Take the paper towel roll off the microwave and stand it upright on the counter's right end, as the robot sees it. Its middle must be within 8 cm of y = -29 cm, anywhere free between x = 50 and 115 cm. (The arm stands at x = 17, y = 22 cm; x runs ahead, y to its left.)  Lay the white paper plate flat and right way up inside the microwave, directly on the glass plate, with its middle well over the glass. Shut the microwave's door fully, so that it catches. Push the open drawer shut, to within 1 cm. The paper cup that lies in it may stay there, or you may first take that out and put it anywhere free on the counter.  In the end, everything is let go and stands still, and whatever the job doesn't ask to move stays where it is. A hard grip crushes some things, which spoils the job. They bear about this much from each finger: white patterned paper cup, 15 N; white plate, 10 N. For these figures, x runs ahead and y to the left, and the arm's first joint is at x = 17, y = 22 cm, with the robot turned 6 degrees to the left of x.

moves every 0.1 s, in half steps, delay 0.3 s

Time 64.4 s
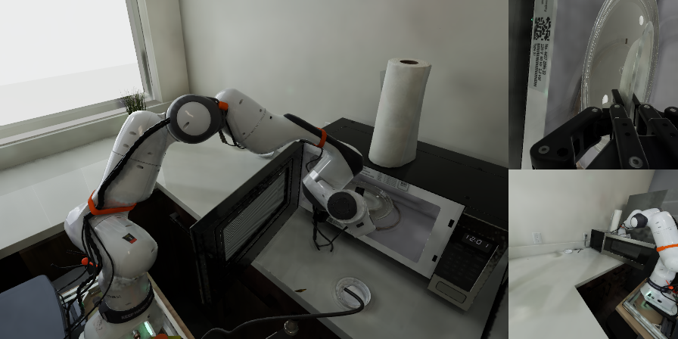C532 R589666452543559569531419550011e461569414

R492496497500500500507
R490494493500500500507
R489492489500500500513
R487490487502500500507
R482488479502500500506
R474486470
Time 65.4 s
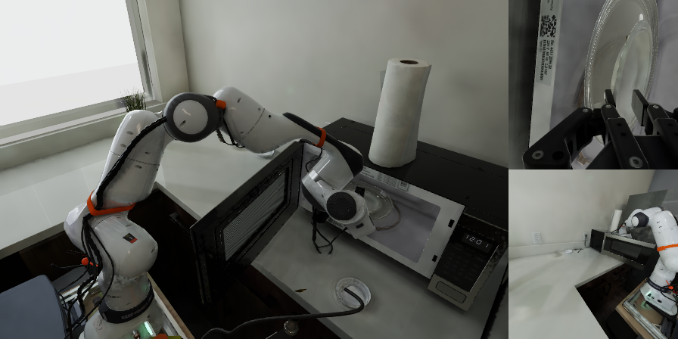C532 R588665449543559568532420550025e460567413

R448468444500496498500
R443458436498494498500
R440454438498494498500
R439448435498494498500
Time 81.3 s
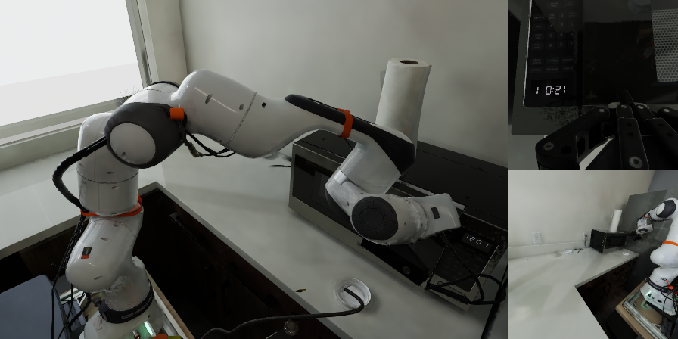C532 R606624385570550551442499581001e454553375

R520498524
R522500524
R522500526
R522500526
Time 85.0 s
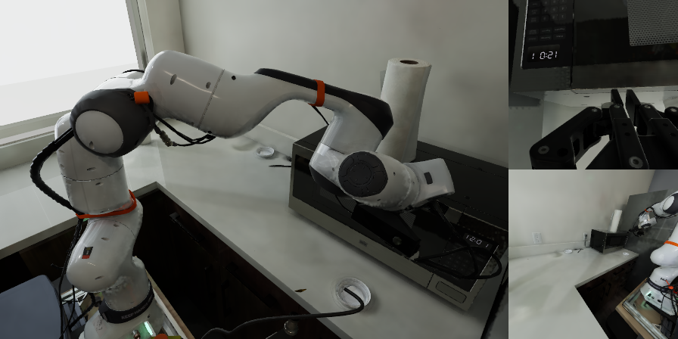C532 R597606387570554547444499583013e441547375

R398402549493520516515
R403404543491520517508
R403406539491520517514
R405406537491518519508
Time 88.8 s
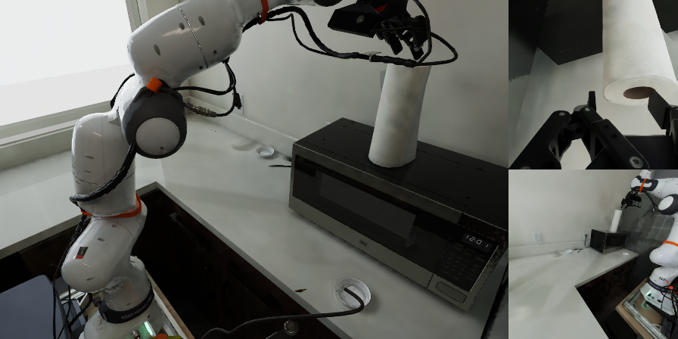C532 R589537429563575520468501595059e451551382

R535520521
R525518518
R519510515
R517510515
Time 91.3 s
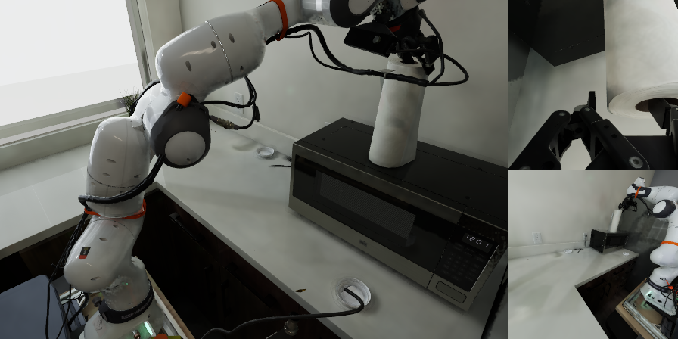C532 R599545432563575521469499595059e459556384

R500502500500500502460
R500502500500500502460
R502502500500500502460
R502502500500500502463
R504504500500500500471
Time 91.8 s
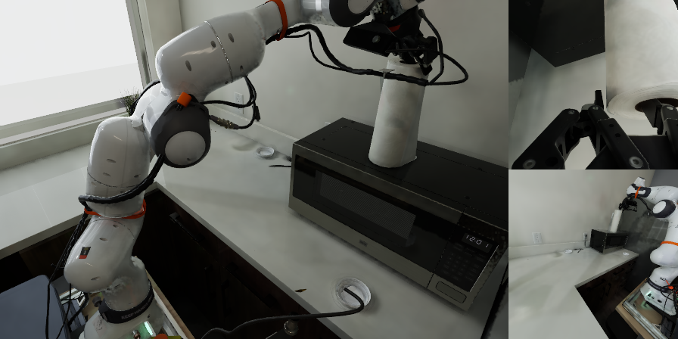C532 R598545432563575520469500595041e460556384

R504504500500500500471
R502504500500500500471
R502504500
hold
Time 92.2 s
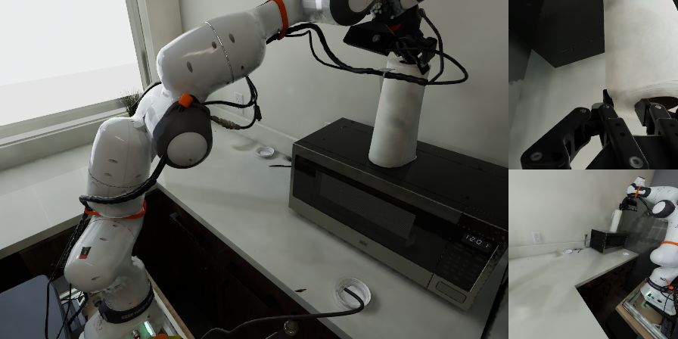C532 R598545432562576520470500595029e460557384

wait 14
R494486500
R488470497
R465458481
R442444468
R438442465
R442446442502502500490
R448460422502502502490
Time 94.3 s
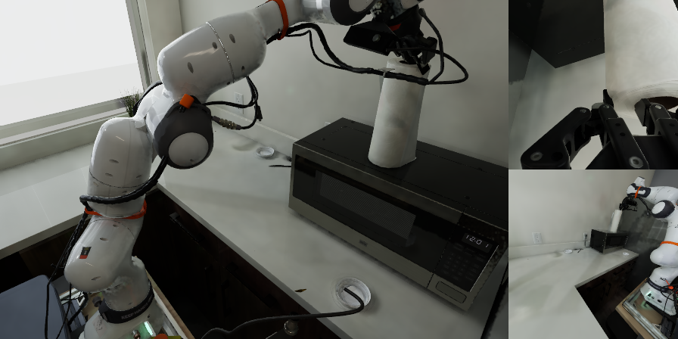C532 R598544432562576520470500595029e460557384

R457470405500504502490
R463476423
R465478425500502500490
R465478427502502500490
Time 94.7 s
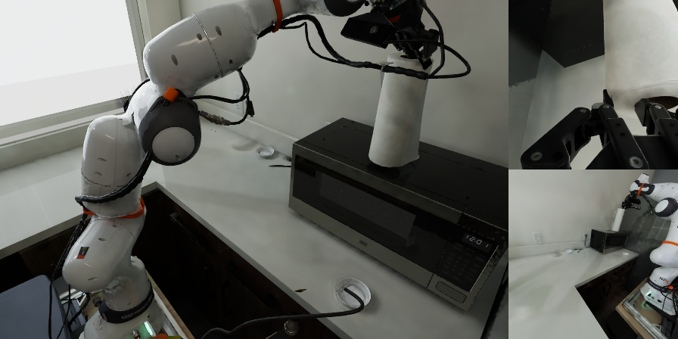C532 R595540423563576518472500596029e456554382

R468476417
R469472434
R471470430502502498490
R471470430
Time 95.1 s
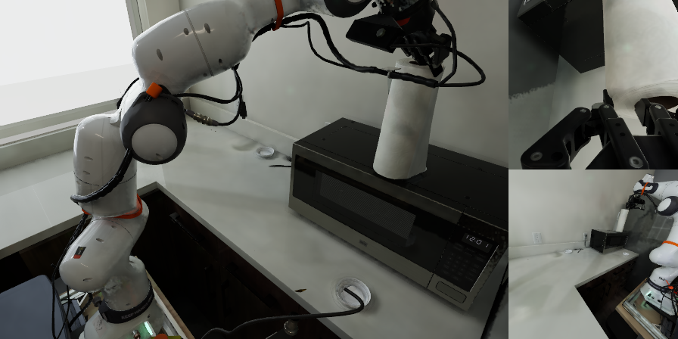C532 R594541411562577515476500597029e452552379

R472470422502502496490
R472470438
R473470436502502496490
R473470434
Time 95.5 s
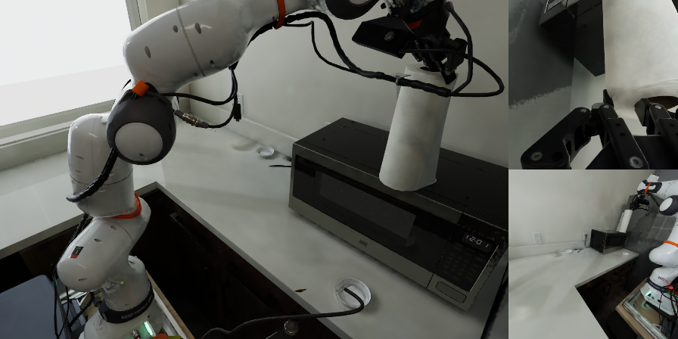C532 R594541400562577514479500598029e450551377

R473470424502502496490
R474470440
R474470438502500496490
R474470438504500498490
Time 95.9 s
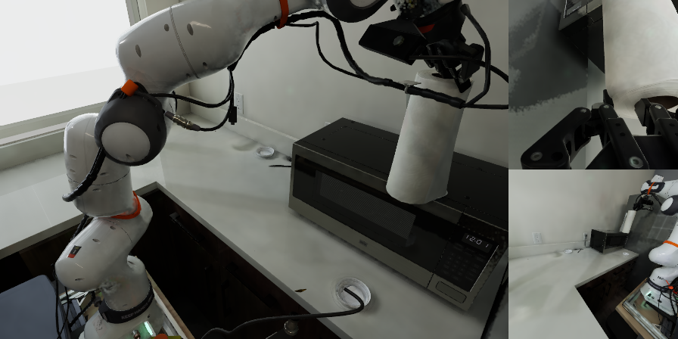C532 R594542386562578511483500598029e449550374

R473470428504500498490
R474468444
R474472442502500498490
R476474440
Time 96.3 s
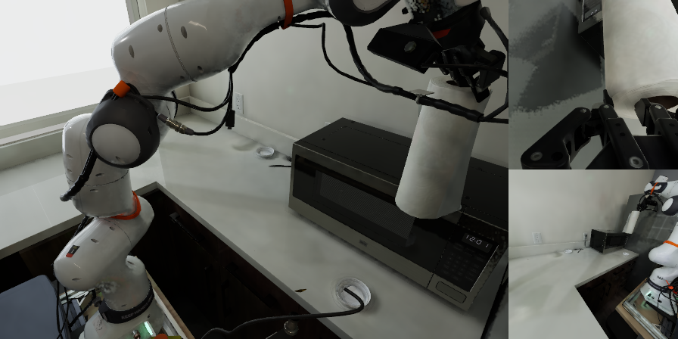C532 R594542374562578509486500599029e448550372

R479478432504500498490
R480478448
R484492449504498496490
R486502449504498496490
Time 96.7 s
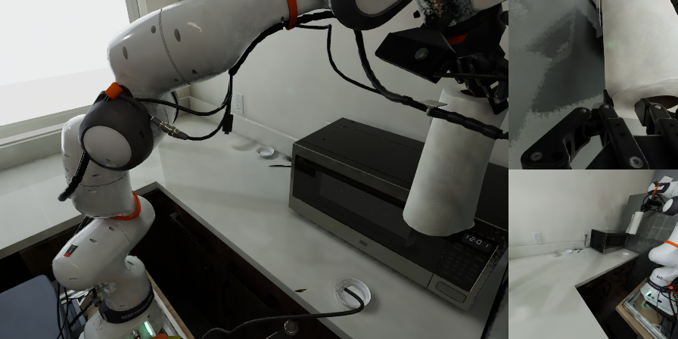C532 R593542363562578507489500599029e448550370

R486512441502498496490
R487502457502498494490
R489514465502498494490
R488526475503498492490
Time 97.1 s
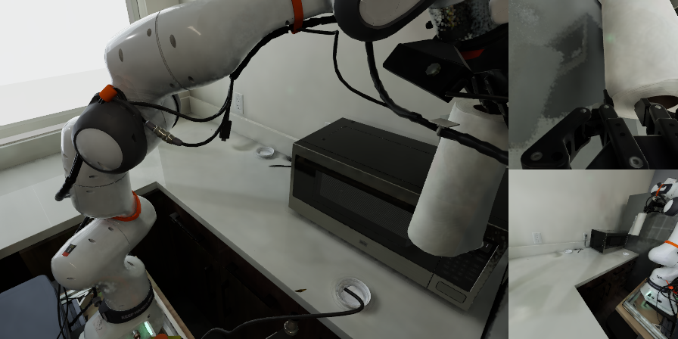C532 R592546350561579505492499600029e448550367

R488540475503498492490
R483524485503498492490
R478530492503498492490
R478536502501496492490
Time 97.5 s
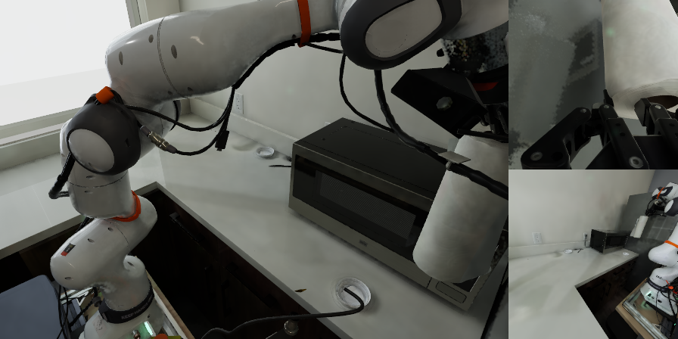C532 R593554342560580504494499600029e447549366

R477548506501496492490
R477532508501496492490
R479536511501498492490
R479540513501498492490
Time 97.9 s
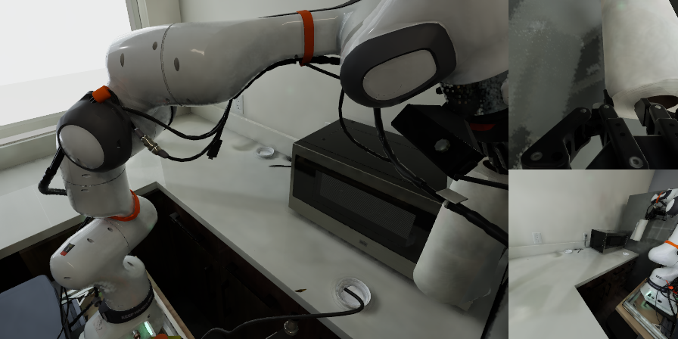C532 R594564338560580504495499600029e445549366

R481550517503496492490
R481532517503496492490
R483534519501496492490
R485536519501496492490
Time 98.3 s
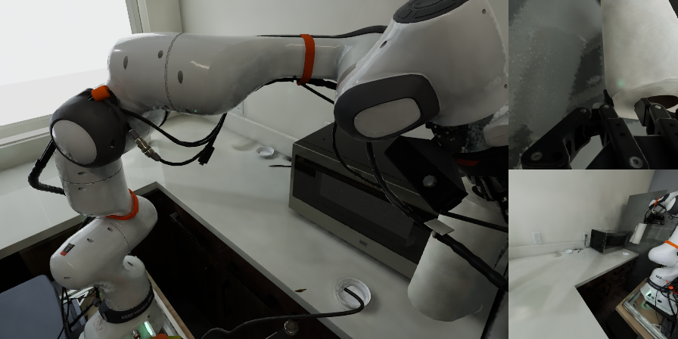C532 R594577338560580504495499600029e442547368

R486546521501496492490
R488528521501496490490
R492530524501496490490
R492534524501496490490
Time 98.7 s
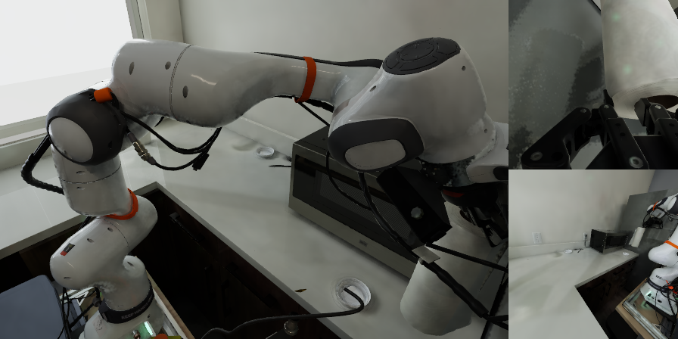C532 R593589337560580504495499600029e441547368

R494544524501496490490
R494528524501496492490
R498528522501498492490
R503524520501498490490
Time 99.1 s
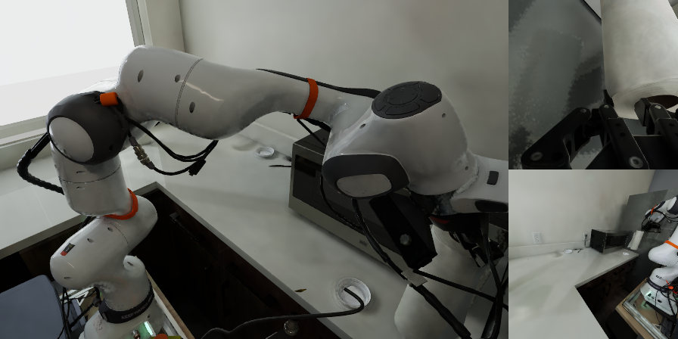C532 R593600338560580504495499600029e441547368

R507524519503498490490
R507522519503496490490
R509512517501496490490
R511502515501496490490
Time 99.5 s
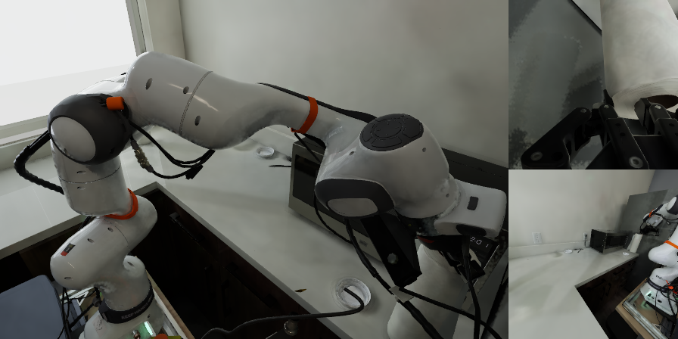C532 R591612339560580504495499600029e441547369

R511492515501498490490
R511486515501498492490
R511486517503496492490
R509492517503496492490
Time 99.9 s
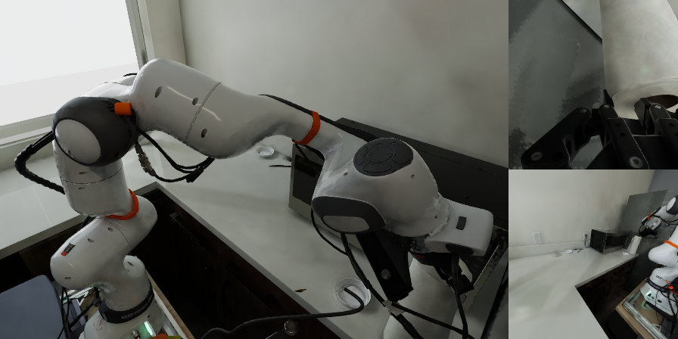C532 R591619339560580504495499600029e442547368

R509498517503496492490
R509504517500496494490
R509502517
R507502519
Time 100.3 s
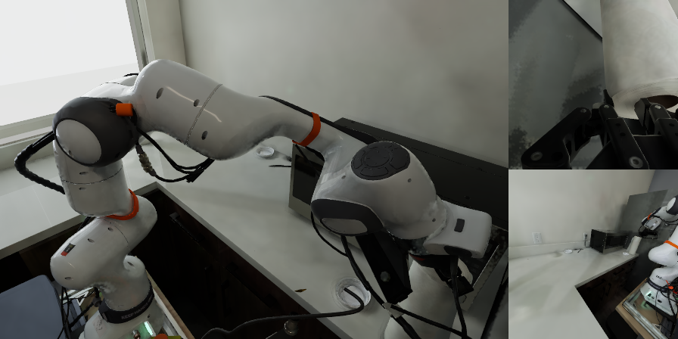C532 R591620339561579504495499600029e442548368

R507502517
R507502517
R507502517
R507502517
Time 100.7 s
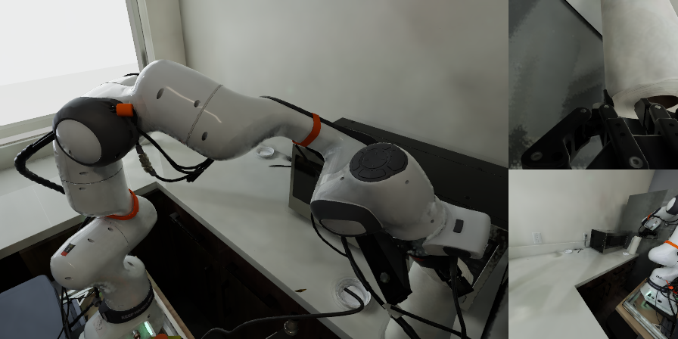C532 R591620339562579504495499600029e442548368

R507502517
R507502517
R507502517
R507502517
R507502517
R505502516
R505502514
R503504512
R503504512
R503504510
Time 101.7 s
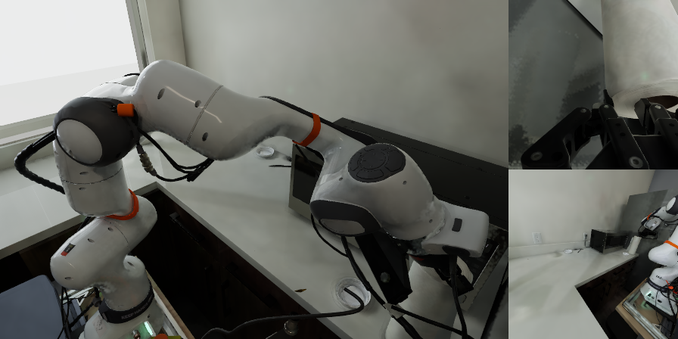C532 R592620339562578504494500600029e442548368

R503504510
R503504510
R503504510
R503504510
R503504510
R503504510
R503504510
R503504510504500500529
R503504510504500500529
R503504510504500500529
R503498510502500498521
R504484504500500496512
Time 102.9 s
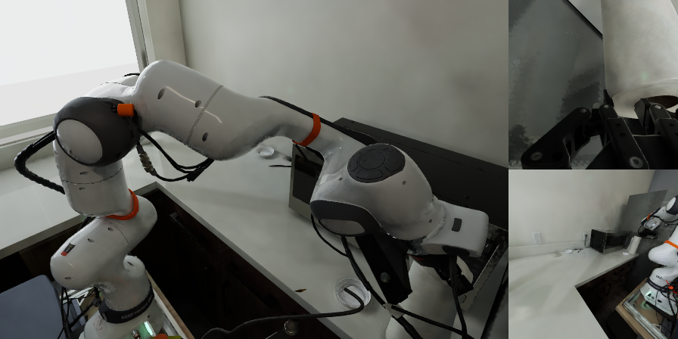C532 R592620339563578504494500600029e442548368

R502474500
R500476498
R498478498
R498482498
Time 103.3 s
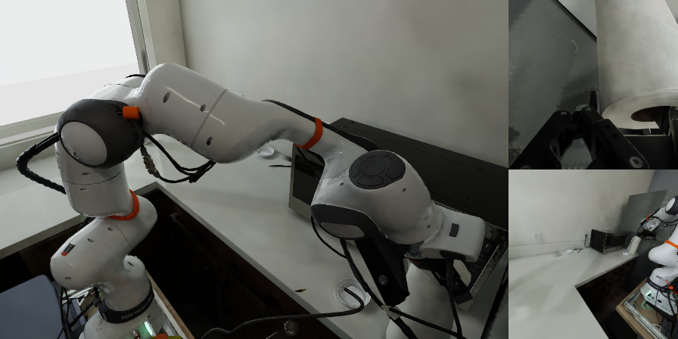C532 R592623341562578505494498600057e444548368

R498490498
R498496498
R498502498
R498504496
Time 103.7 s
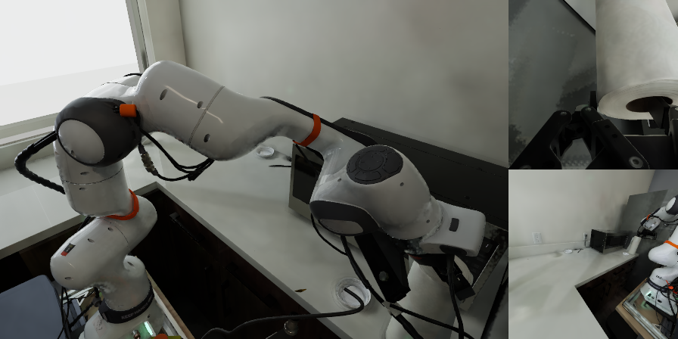C532 R592620341563577505494499600057e443548369

R492488497
R486472497
R474454498
R462440499
R436430497
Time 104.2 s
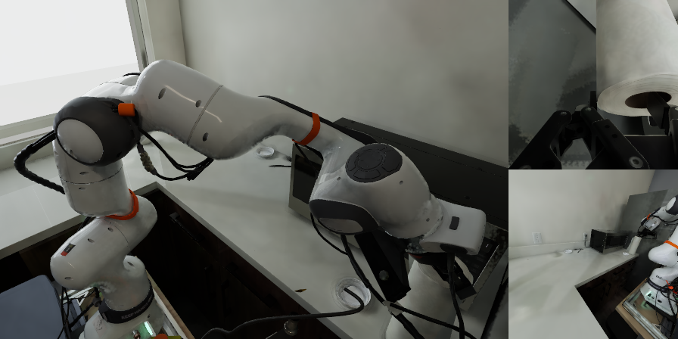C532 R592619341564577505494499600057e442547369

R412426496
R394428496
R380432497
R406458499
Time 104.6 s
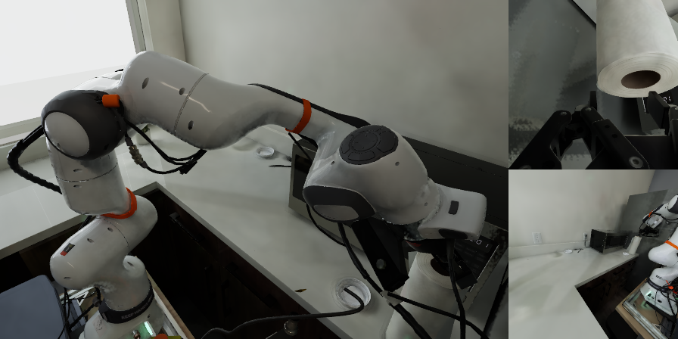C532 R589612340564577505493499600057e438546370

R434482501
R462504503
R480516501
R488516499
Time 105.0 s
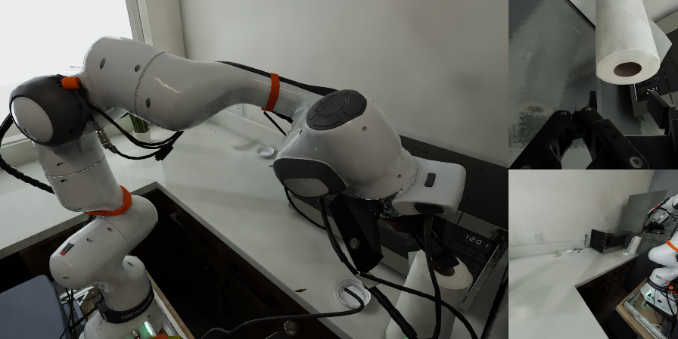C532 R576599339564576505493499600057e425543375

R492512499
R494506498
R496502498
hold
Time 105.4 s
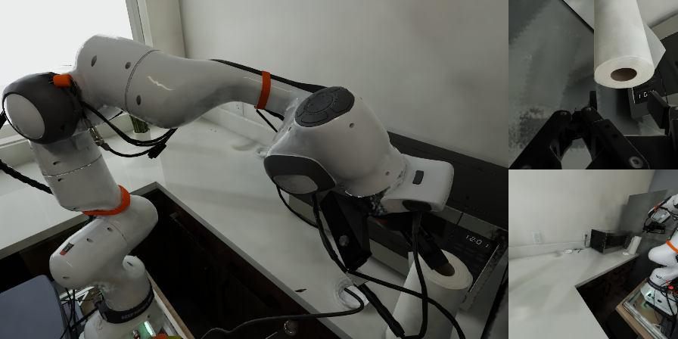C532 R573600340564577505493499600057e422543377

hold
hold
hold
hold
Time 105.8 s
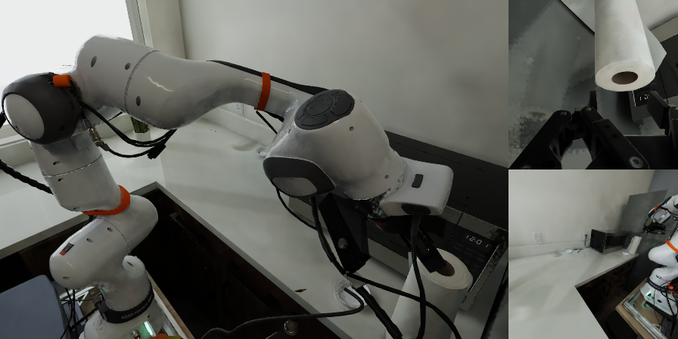C532 R572600339563577505494499600057e422543377

hold
hold
hold
hold
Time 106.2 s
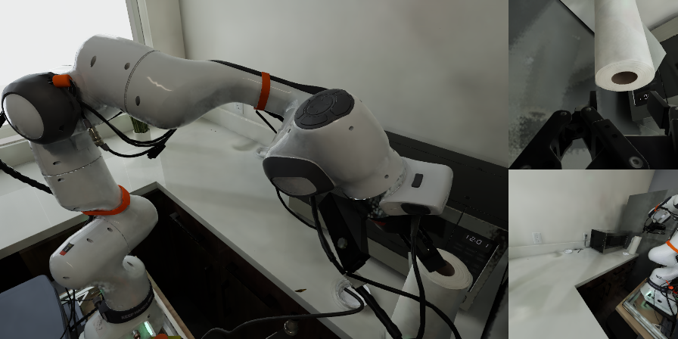C532 R572600339563577505494499600057e422543377

hold
hold
hold
hold
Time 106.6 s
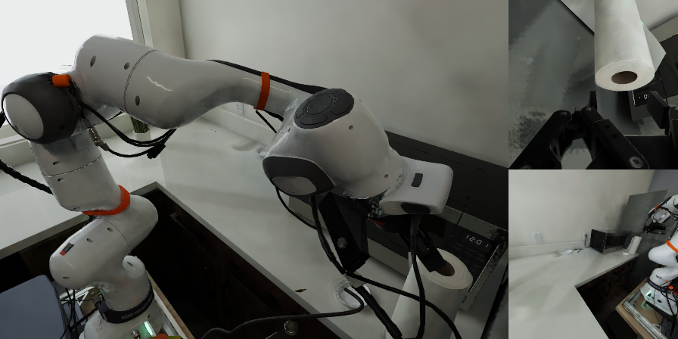C532 R572600339563577505494499600057e422543377

hold
hold
hold
hold
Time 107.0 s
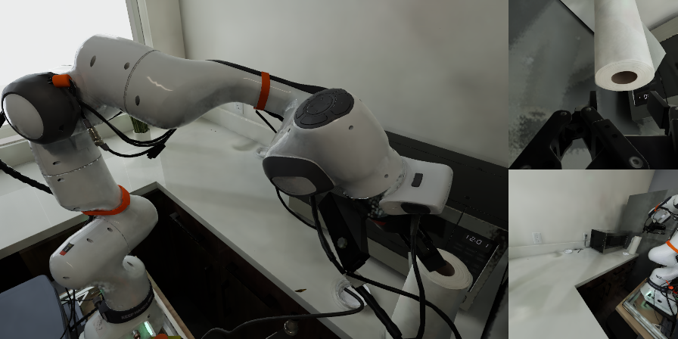C532 R572600339563577505494499600057e422543377

done
